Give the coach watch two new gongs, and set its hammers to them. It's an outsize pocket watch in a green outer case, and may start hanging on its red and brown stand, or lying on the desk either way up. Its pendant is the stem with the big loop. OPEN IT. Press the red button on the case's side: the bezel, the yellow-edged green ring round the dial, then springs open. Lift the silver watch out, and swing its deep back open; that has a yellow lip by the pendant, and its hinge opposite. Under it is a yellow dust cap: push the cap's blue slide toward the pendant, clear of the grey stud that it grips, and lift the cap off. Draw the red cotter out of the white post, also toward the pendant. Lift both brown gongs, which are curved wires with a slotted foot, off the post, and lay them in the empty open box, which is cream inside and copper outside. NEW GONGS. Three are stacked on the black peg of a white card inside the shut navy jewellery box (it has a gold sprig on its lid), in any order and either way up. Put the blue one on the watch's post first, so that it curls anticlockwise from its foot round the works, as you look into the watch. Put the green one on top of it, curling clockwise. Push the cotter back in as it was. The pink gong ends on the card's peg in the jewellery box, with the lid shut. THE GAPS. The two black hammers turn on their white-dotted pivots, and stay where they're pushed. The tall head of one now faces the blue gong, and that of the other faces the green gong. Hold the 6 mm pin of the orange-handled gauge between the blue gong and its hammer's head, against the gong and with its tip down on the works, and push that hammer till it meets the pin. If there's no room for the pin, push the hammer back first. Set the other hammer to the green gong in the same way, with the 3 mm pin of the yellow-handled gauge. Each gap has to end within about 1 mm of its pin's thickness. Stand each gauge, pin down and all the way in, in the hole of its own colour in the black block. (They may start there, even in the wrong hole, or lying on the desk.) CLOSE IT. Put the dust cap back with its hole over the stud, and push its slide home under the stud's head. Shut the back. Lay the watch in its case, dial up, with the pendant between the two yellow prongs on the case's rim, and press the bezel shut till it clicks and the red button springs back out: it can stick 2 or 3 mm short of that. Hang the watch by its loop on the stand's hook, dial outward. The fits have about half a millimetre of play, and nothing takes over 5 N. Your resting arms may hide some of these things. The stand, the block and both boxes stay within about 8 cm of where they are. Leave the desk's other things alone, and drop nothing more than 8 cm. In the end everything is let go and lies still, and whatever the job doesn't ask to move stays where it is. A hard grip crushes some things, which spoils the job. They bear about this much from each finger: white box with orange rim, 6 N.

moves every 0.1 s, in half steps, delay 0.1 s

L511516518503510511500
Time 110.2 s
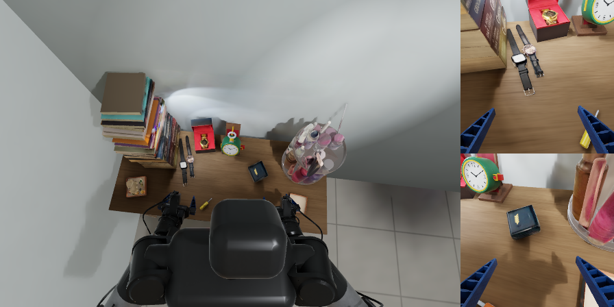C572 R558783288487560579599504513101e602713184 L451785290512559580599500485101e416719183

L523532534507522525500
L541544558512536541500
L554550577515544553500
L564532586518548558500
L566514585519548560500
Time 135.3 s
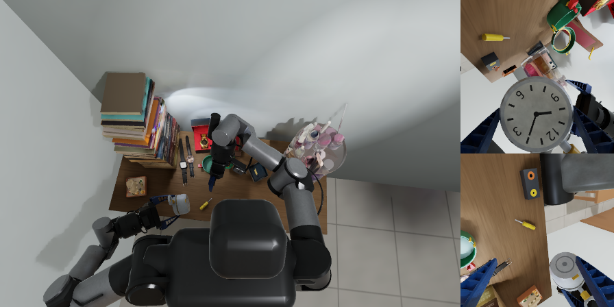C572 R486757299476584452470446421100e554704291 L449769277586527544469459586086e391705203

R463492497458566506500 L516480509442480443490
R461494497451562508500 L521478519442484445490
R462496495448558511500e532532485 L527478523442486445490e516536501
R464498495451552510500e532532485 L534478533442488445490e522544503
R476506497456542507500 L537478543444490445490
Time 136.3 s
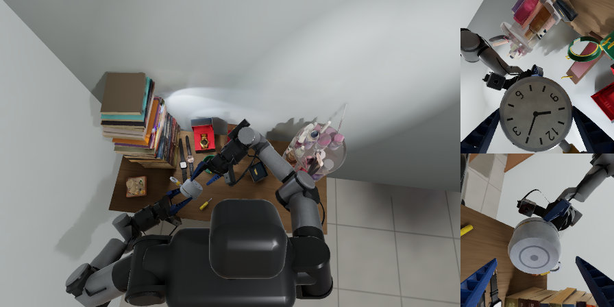C572 R473755298429545445446416500100e563717285 L463761291586496551468574559085e396718208

L501494504
L501494502
L502496501
L502494501
L500496500
hold
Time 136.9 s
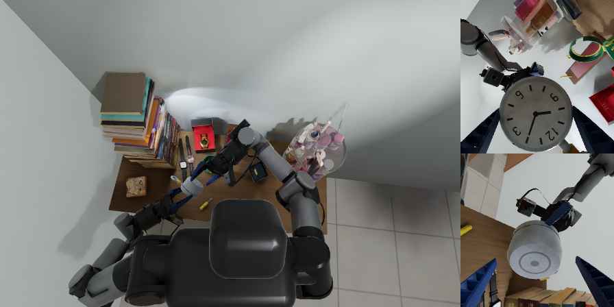C572 R473755298429545445447415500100e563718284 L463761291586495551469575559085e398719207

hold
hold
R499502496498506499500
R499504491495514496500
R485516481497510497500
R469524472
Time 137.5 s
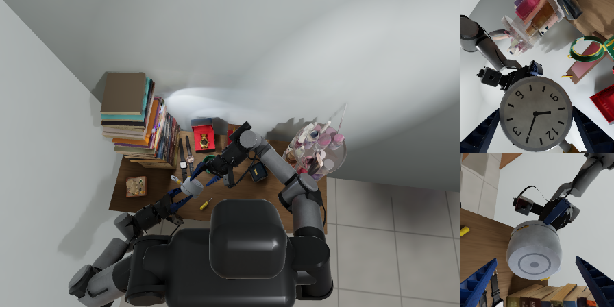C572 R472756297426544450446416505100e565720282 L463761291586495551469575559085e398719207

R464524468
R469522472
R477518480
R482514484
R487510488
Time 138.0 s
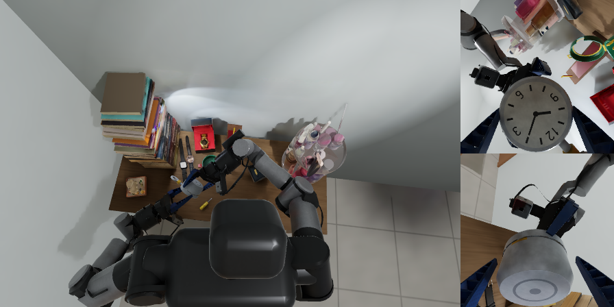C572 R464760292426544449446416505100e563723280 L463761291586495551469575559085e398719207

R489510488
R494508494
R497504495e501494504
R501504498e503494505
R502504501
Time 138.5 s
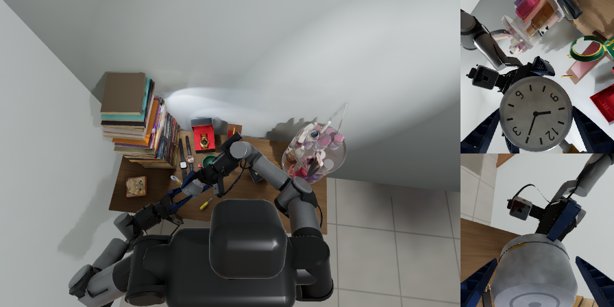C572 R463761290426544449446416506100e562724280 L463761291586495551469575559085e398719207

hold
hold
R501500498500498500473
R501500498500498500473
R498500499500500500485
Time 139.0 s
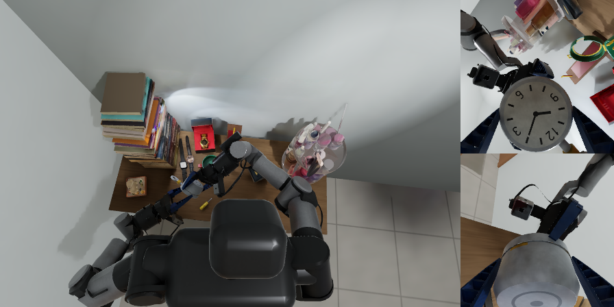C572 R463761290426544449446416505086e562723280 L463761291586495551469575559085e398719207

R498500499500500500488
R501500498500500500488
R501500498500500500488
L500500500500500500517
L500500500500500500517
L481502488500500500512e514508481
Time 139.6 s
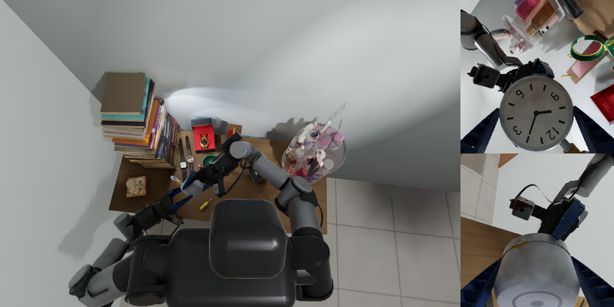C572 R463762290427545449445416505086e563723280 L463760291586495551470575559099e398719206

L461504478e515506473
R512510495512498493490 L445506467500496506500
R526522489526496485490 L446500458500494508500
R551550482544488474490 L456498459500496508500
R566572483559484466490 L468496467500498508500
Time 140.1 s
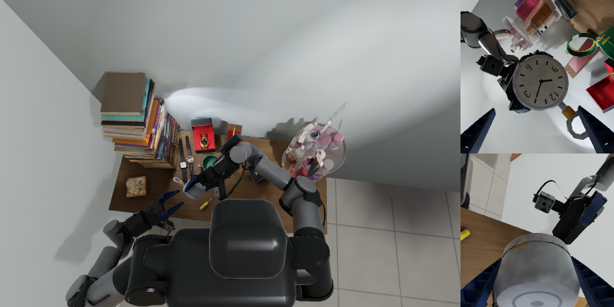C572 R469768289434561456436424488086e568722280 L452759283585497553466573559100e399717200

R578588492565480465490 L484498485e512496474
R581594502566474468490 L494502494e518510481
R587596516564472467490
R587590524562468467490
R582578531556470469490 L501504498
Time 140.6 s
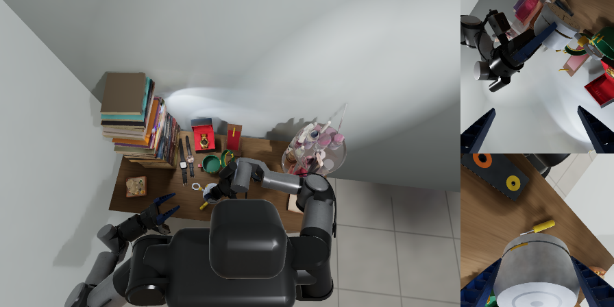C572 R490792292465594494428469438086e578719280 L450759281585498553464573559100e400716196

R580566533551470470490 L501504498
R555558525536480479490
R532556512519488487490 Le511508493
R513544504508494494490 Le511508493
R506532502e497522482
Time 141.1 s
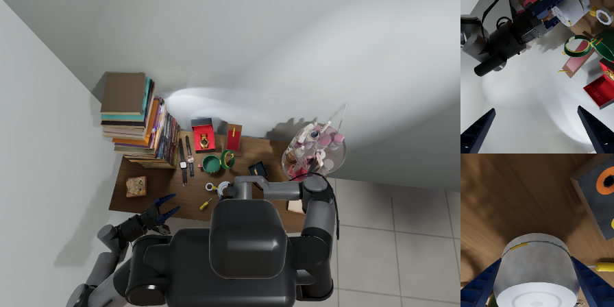C572 R502807297480597516437500423086e580721278 L450759281585499553464573558100e401716196

R501516502e498516487
R499506502
hold
hold
R501502502500502500516 L511518504502508513460
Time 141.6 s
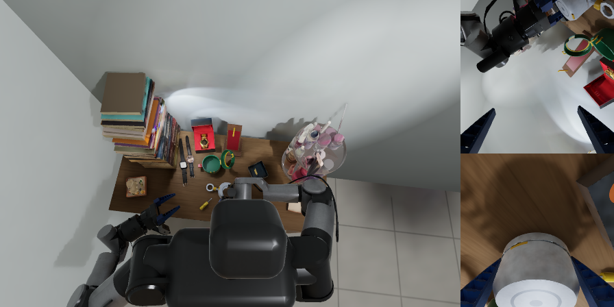C572 R502808297480597516437500422086e580722277 L450759281585499553464573559100e400716197

R501502502500502500516 L523536507506516529460
R507476498500500500511 L542558521513526548472
R512450493 L556578530515534559491
R514428494499500498500 L561582540520538565500
R516418495497498495500 L561582546521540567500
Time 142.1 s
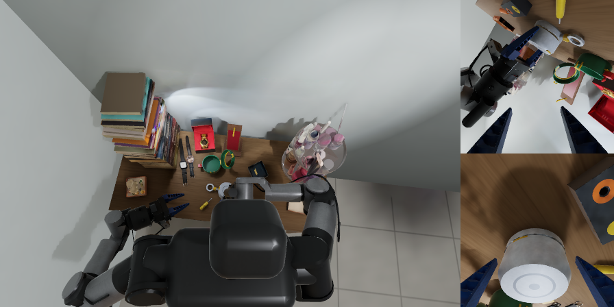C572 R504800295481597515437499423100e579719279 L461777286587535534453547575059e395715210

R510420509488490478500 L563580553521538567500
R507428519477482459500e409452560 L564578557521538567500
R492446533476474457500e383454554 L559566554519534560500
R489470528472470460500 L549552546516530551500
R494486519486484477500 L532530531511520533500
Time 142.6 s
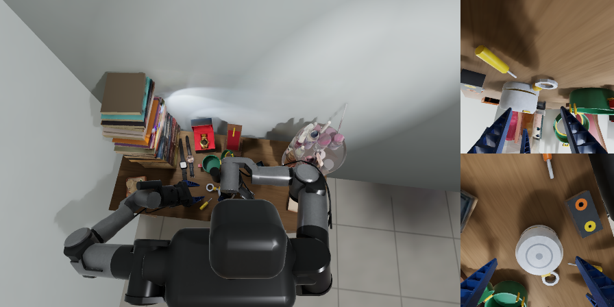C572 R506786297511599493453499412100e568710288 L474798298562576519461509592059e391714237

R489518509499482502500 L526516525509514519500
R490548497504470514500e518506497 L517522520506510521500
R494544492507478517500e535508494 L514512515505506512500
R499526491511486518500 L508500507
R502512492505494510500
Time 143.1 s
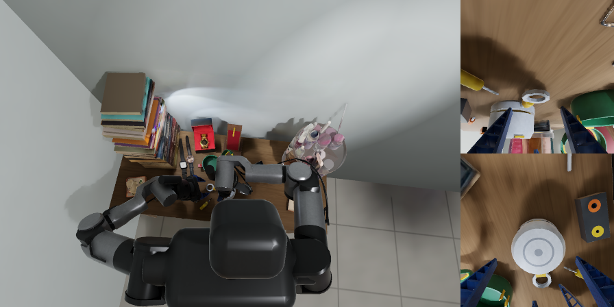C572 R502792298501600500470500405100e564709289 L478802302553583518468500595059e396718247

R506506494
hold
hold
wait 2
R505514497500496500500 L510518503500502500500
R507530496500490500500 L518536503
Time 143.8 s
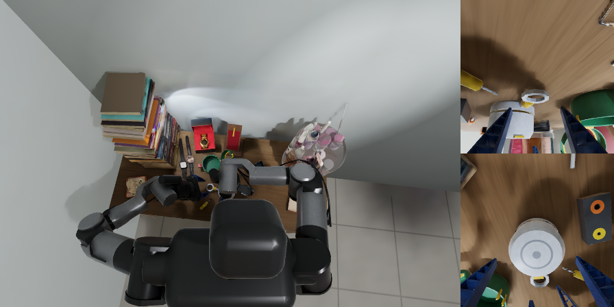C572 R502794297500600500471500404100e566711288 L478803303553583518469500595059e396719247

R507544498498494499500 L520532504
R504548499 L515522505
R501538498 L507510504
R501528496 L501502502
R500514500 L499500502
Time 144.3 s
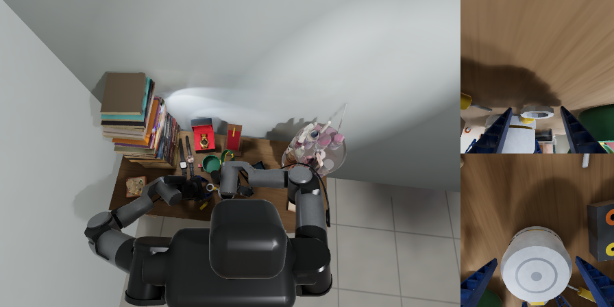C572 R503803297500600499474499403100e566714287 L481808303553583517469500595059e400723248

R502506501
hold
hold
R500500500502500501480 L499500502500502500468
R500502500502500501480 L502500501500502500468
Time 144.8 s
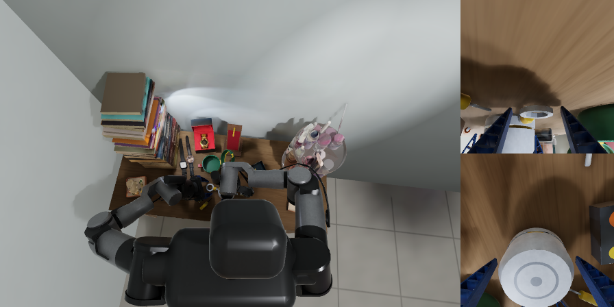C572 R503804297500600500474500403092e566714286 L481808303553583517469500595045e400723248

R501502498500500500489 L502500501498500499482
L502500501498500499489
L502500501500500500489
L502500501500500500489
R501500498500500500507
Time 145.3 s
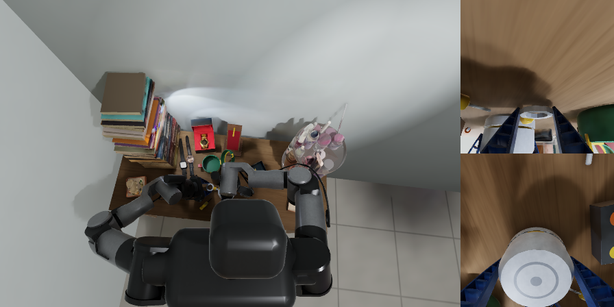C572 R503804297500600500474500403084e567714286 L481808304553583517469500595039e400723248

R502492499501500504500
R504484499503500511500
R509474499505500518500
R513468498507500525500
R518470495508500528500
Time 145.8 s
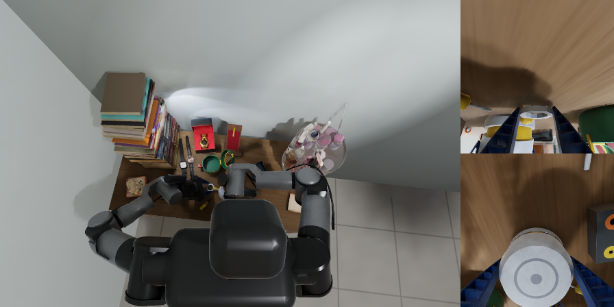C572 R505800296488599503474500403084e577713284 L481809303553583517469501595039e400723248

R523472494506500527500
R527478494507500525500
R531482495507500525500
R534490492507500525500
R536498492507502525500e576496435
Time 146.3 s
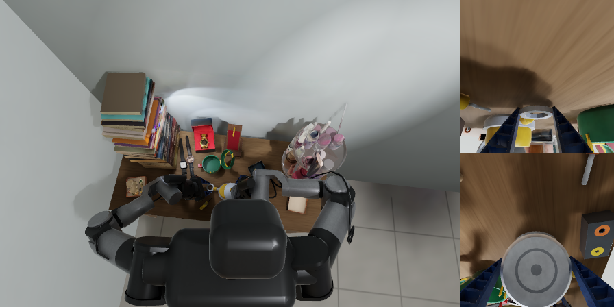C572 R512796294465593509475500403084e598711274 L481808303553583517469501595039e400723249

R538506493507502525500e569496433
R538512493505502525500
R535516494504502520500
R533520495505504518500
R521516498501502509500
